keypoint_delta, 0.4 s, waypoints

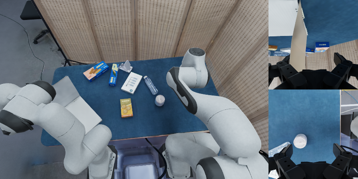R 273 819 461, 0 100 -4, 1 -4 -100, 85. L -606 976 467, 61 50 61, -70 -2 71, 85. Camera 1112, 0 87 50, 100 0 0

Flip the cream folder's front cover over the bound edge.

L465539543484541480510473512
